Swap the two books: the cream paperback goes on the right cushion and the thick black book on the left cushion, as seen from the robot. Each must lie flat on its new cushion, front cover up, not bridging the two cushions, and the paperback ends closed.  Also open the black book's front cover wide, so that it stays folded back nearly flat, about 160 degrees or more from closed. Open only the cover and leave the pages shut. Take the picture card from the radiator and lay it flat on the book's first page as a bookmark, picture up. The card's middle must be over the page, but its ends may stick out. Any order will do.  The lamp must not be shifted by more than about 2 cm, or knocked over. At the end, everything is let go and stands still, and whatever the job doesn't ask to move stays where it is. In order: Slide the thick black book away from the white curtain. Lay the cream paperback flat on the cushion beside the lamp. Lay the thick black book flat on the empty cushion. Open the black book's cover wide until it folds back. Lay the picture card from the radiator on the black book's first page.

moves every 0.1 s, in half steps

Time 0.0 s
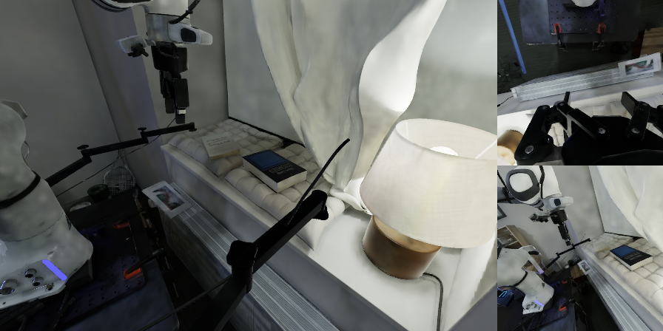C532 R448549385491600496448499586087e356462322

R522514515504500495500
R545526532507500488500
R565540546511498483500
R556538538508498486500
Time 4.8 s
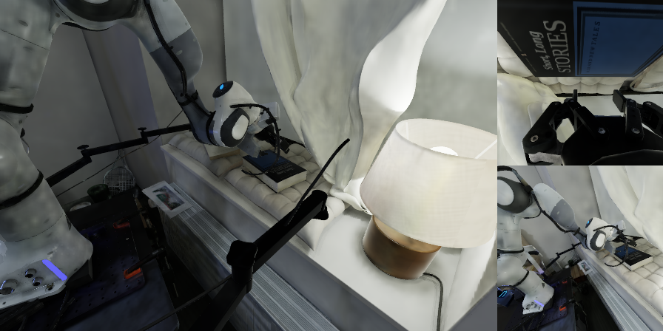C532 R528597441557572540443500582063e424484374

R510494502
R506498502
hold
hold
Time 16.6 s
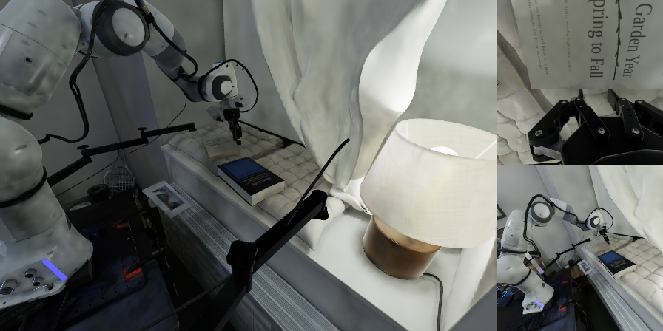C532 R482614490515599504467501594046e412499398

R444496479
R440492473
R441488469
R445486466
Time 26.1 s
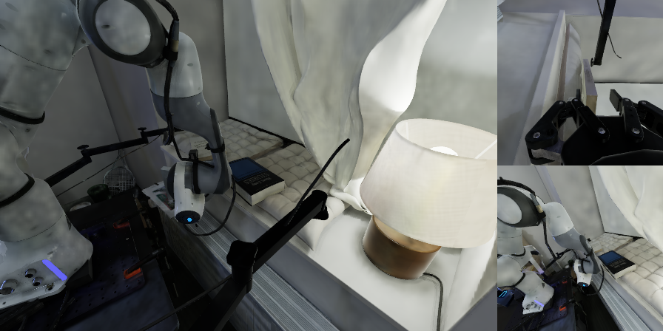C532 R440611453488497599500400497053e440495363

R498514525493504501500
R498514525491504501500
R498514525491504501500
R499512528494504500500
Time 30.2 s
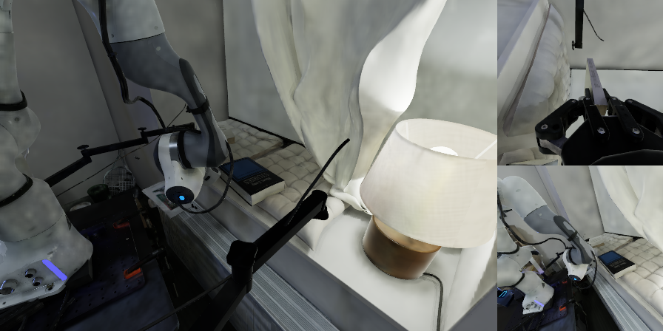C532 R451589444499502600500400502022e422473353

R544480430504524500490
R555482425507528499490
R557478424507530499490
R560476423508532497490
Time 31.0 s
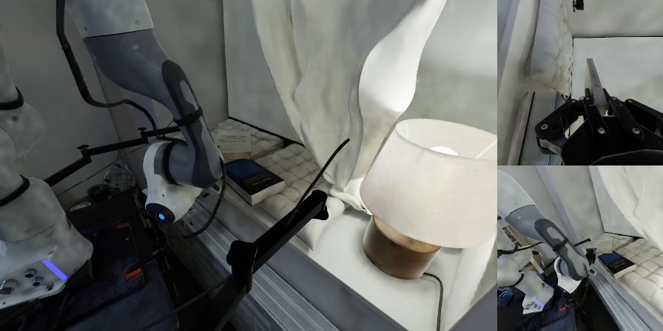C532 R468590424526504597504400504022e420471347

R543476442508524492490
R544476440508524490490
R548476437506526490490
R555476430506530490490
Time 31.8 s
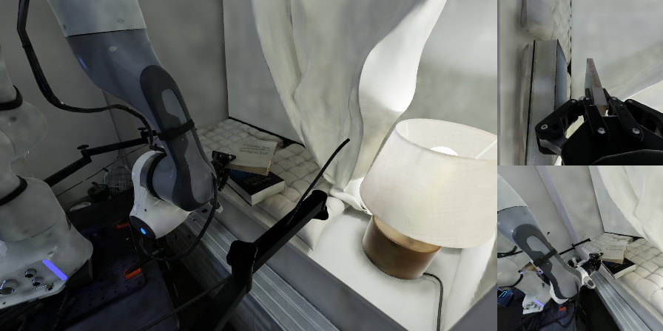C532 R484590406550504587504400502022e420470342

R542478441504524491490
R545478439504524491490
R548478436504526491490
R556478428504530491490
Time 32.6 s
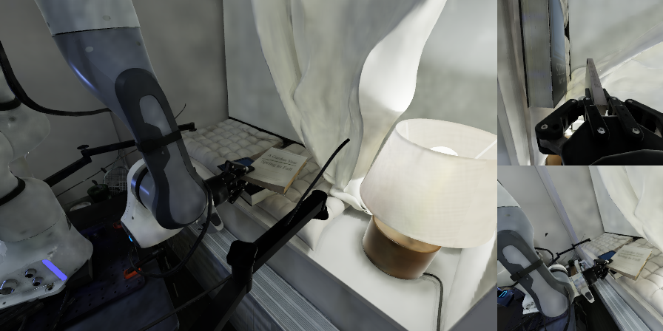C532 R499589388571504570504400501022e419470339

R548482442502522490490
R552492442502522490490
R559502442501524492490
R549504455499518491490
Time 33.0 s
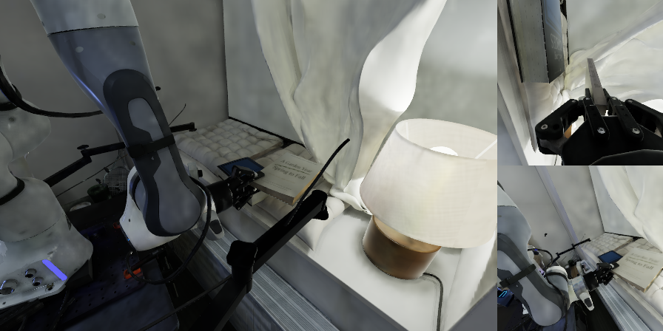C532 R505588379579503561504400500022e420470338

R547532465499514491490
R544558473499512493490
R542584483499508491490
R536596491499506491490
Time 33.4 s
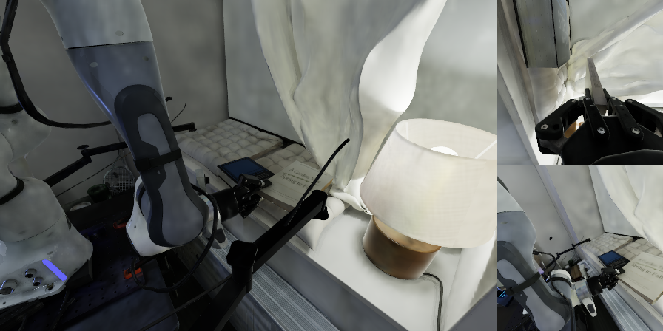C532 R510594375582503557504400500022e426474338

R529586497499502491490
R527578498499502491490
R524564499498500490490
R522552498498502488490
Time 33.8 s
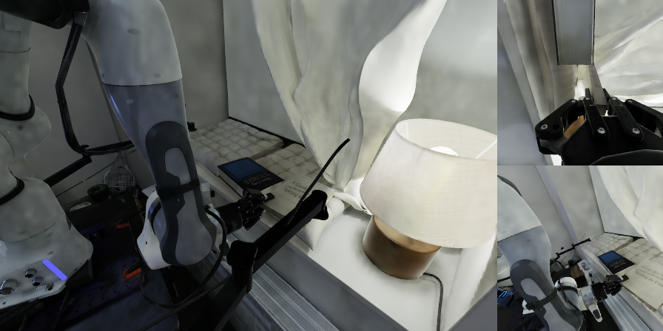C532 R512606375583504556505400500022e436483338

R518542499498502488490e548556483
R513536499500502489490e540550482
R512528498499500491490
R510524502500500489490
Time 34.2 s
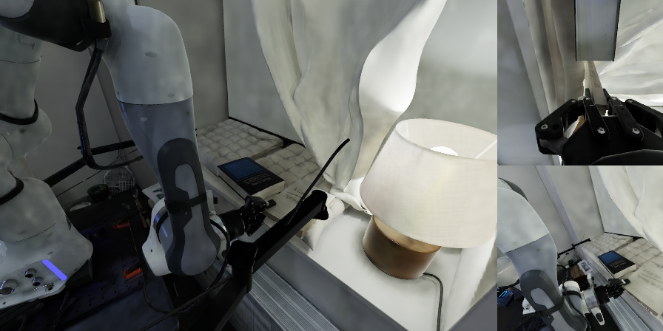C532 R514611375583504556505400500022e440488337

R507520503500500489490
R506522507499498491490
R504524506499498491490
R502522505499498493532
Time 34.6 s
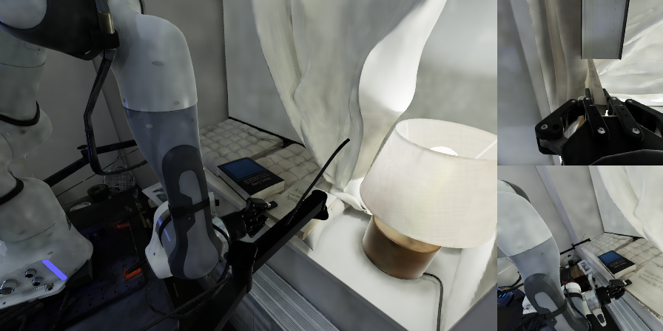C532 R515612375583502556503400500022e442490337

R500520504499498493532
R498518504500498496531
R498514506500500494522
R496512505500500494513
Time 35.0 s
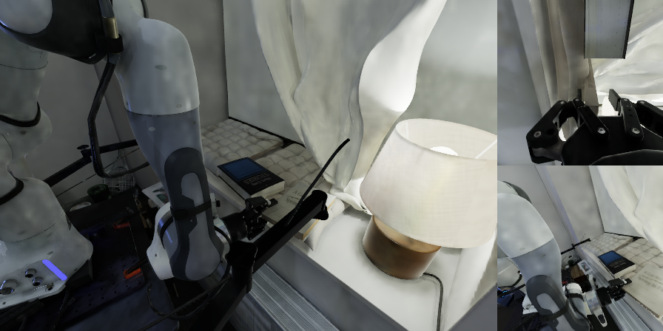C532 R515613375583502556502400500052e443491337

R496514505
R495516502
R497514501
R497508501
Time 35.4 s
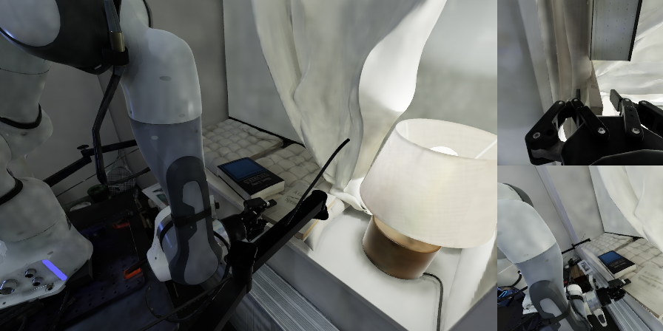C532 R515614375584500555500400500054e444494336

hold
hold
R499496502
R499496502
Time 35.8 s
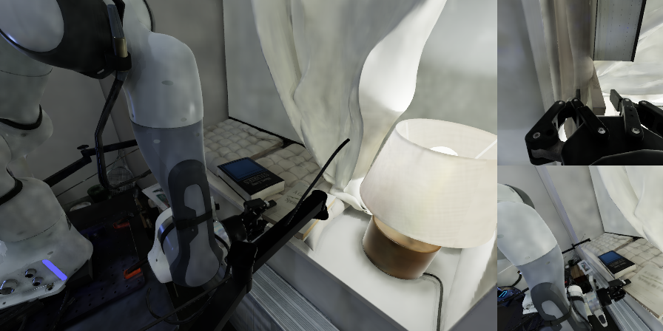C532 R515615375583499555500400500054e445495335

R500496500
hold
hold
hold
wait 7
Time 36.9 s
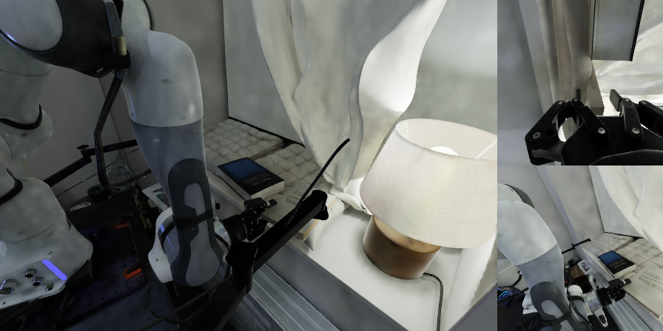C532 R515614375583499555499400500054e445494335

R496502500
R496502500
R472502484
R450502469
R429498451
R419494438
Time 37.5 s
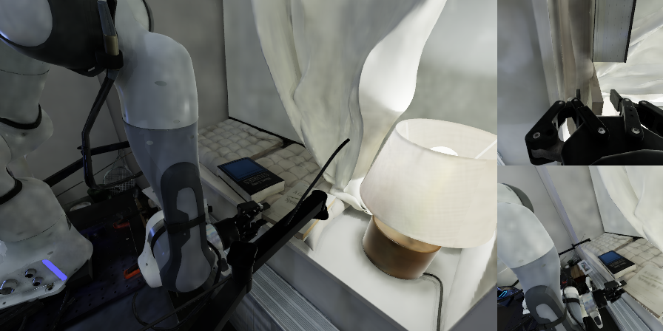C532 R508616372582501557502400500054e444494334

R425486447499494497500
R432480461500486496500
R446472484500472496500
R459466500500464494500
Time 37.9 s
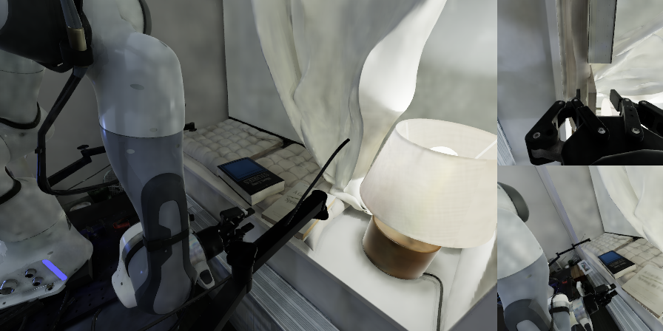C532 R497614367576502564502400501054e443492330

R469468513500458496526
R476474521502454496526
R485486526503454499523
R492498529502456501513
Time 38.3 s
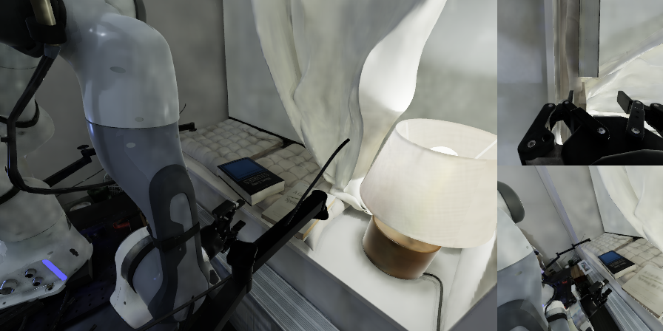C532 R492610370560500580500400500078e441490329

R499506530500464500500
R502514527499468502500
R503520525499472502500
R502526520498474504500
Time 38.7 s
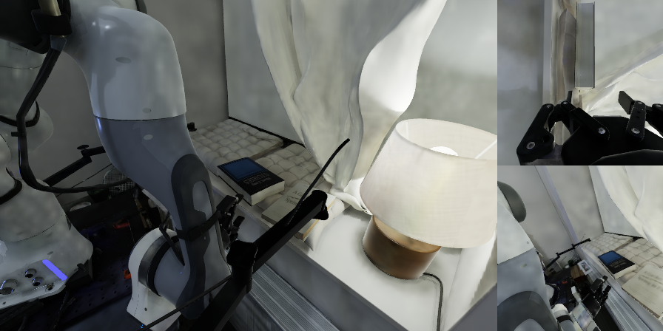C532 R491608374547499588499400500079e442490330

R503530519498476504500
R504530517498478504500
R505528513499484502500
R508526508499490502500
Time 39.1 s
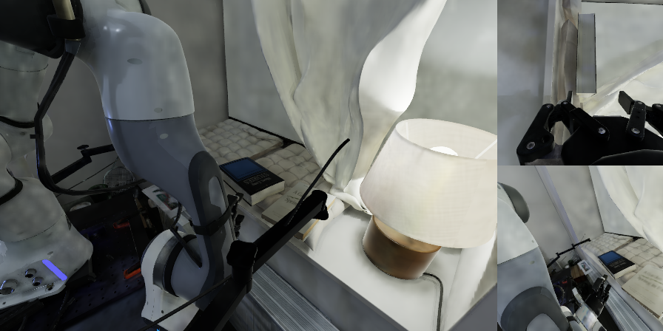C532 R490609376539500592499400500079e443492331

R507524503501494503500
R506522502
R506520500
R506516500
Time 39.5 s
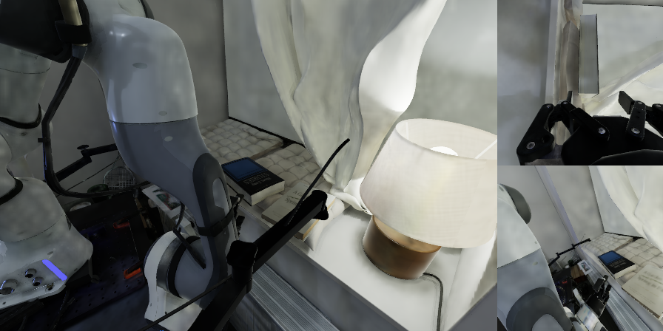C532 R491611376538500592499400500079e444493331

R504514502
R504508502
hold
hold
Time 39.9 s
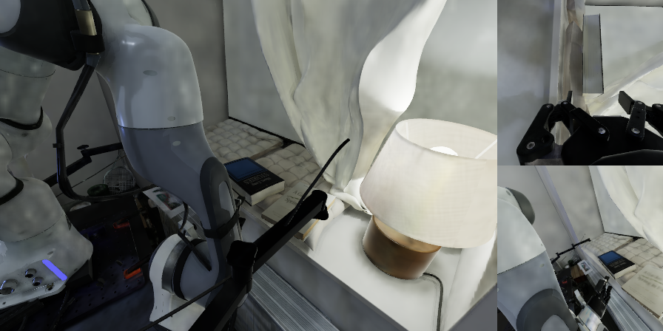C532 R491613377537500593500400500079e445495332

R500496500
R498494499
R498496499
R498496499
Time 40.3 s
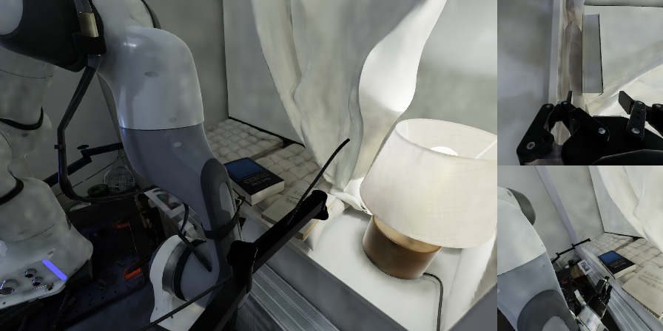C532 R491612376537500593500400499079e445495332

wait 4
R502498510
R506498522
R512496533
R517496542
R523498544
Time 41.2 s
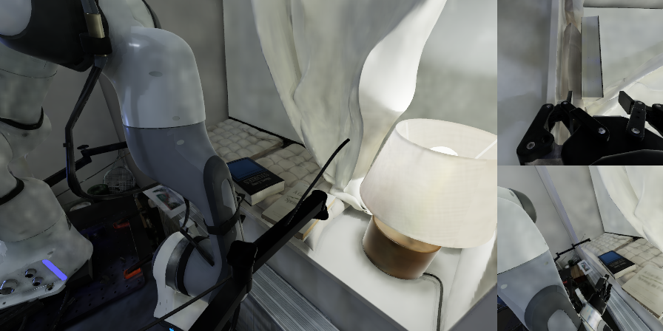C532 R491612380536499593500400499079e446495334

R527500544
R530502543496504500500
R531504541495506502500
R531504541495506502500
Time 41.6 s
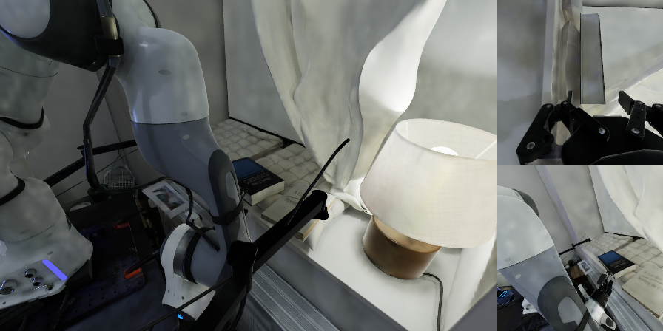C532 R493612386536498593499400498079e446495336

R531504541495504502500
R530504538495504502500
R529504534495504502500
R527504529495504502500
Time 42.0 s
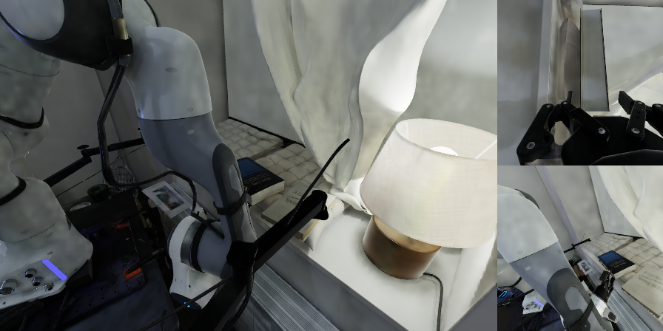C532 R495611391536498593499400498079e446495338

R522504520495504502500
R522504520495506502500
R522504520495506502500
R523504523495506502500
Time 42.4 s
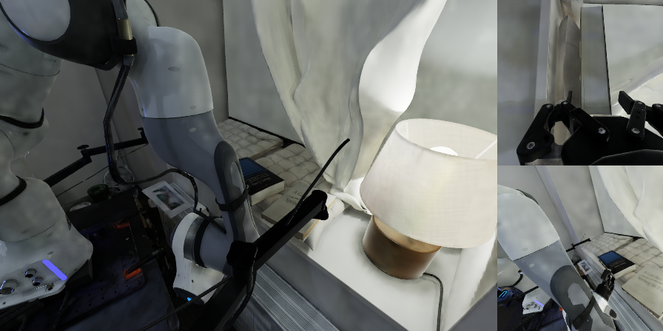C532 R496611393536498593499400498079e446495339

R522504524495504502500
R520504519495504502500
R518504514495504502500
R516504509495504502500
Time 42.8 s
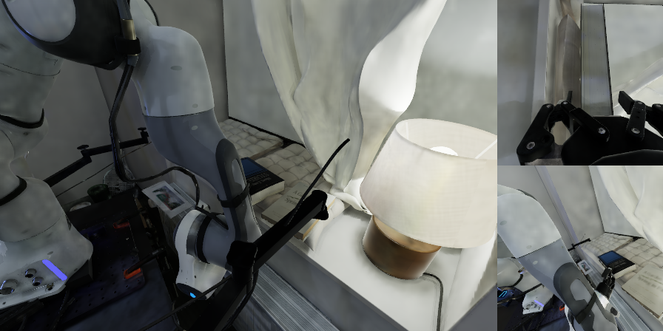C532 R497611395536498593499400498079e446495340

R517504507495504502500
R517504507495504502460
R513502505497504501460
R508500506497502501460
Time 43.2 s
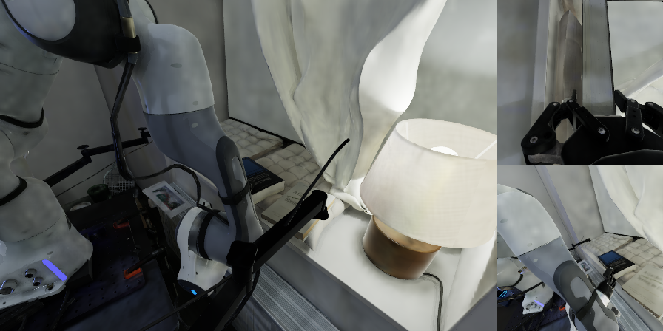C532 R499612395537500593500400500061e445495340

R504500502498502499460
R500500500500502500460
R498496499501500498460
R498496499503500499460
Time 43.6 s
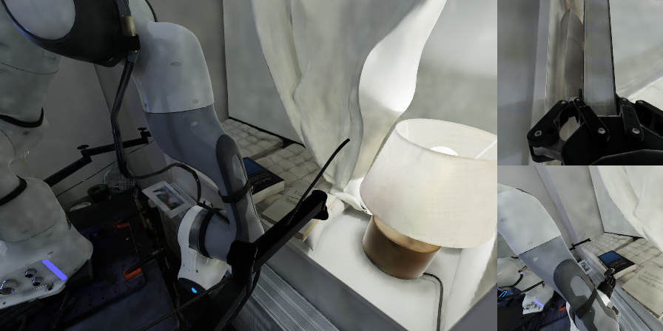C532 R499612396538501593500400501047e445495341

R498496499503500499460
R498496499
R498496499
R498496499
R498496499
R498496499
R498496499
R498496499
R498496499
R498496499
R498496499
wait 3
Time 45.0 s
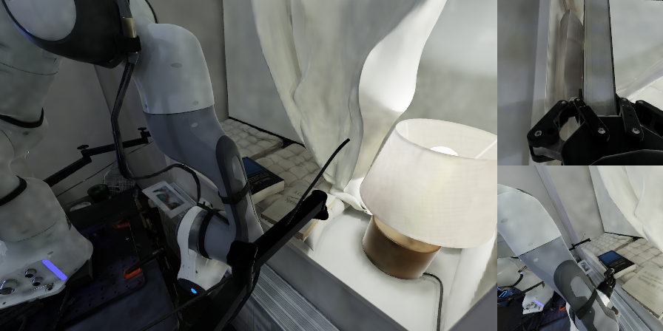C532 R499612396538500593500400500047e445495340

hold
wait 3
R501472498
R499446497
R492426503
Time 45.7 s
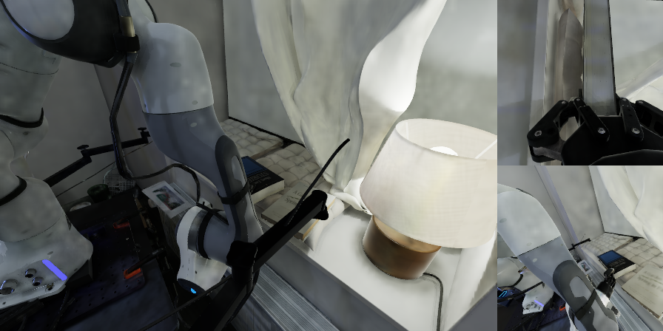C532 R499611395538499593500400499047e444494340

R485410509
R466420529
R451438549
R437460569496498505490
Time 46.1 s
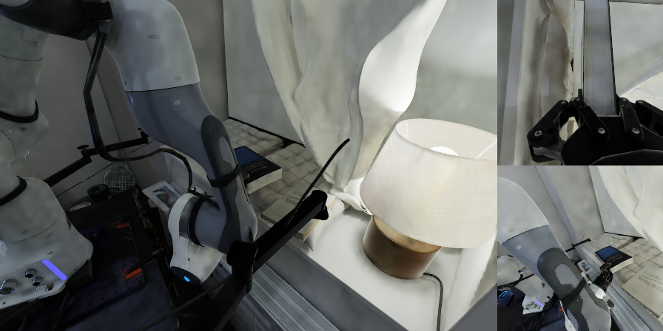C532 R495601398538497593498400497047e439487341

R431480582494498504490
R440490571492500503490
R442494571492500503490
R444494568493500501490
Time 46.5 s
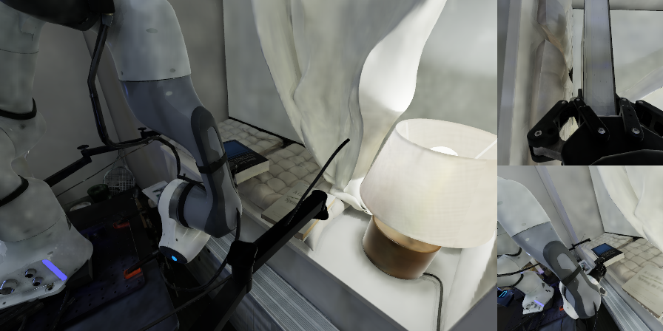C532 R486600409537497593500400497047e436484345

R452492558493500501490
R448492563493500501490
R446492568494500500490
R451492562494500500490
